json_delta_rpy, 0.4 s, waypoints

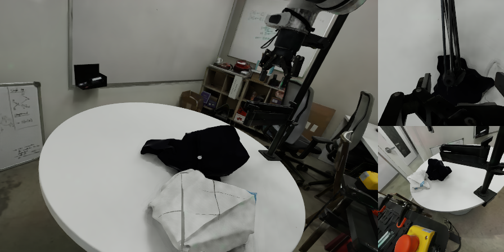R 507 -229 312, -1 0 -100, -84 54 1, 87. Camera 384 454 381, 44 -80 -41, -79 -56 26

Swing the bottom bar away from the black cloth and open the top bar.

{"arm": {"position": {"x": 10.1, "y": -7.1, "z": -10.3}, "rotation": {"roll": 0.3, "pitch": -0.8, "yaw": 2.6}}}
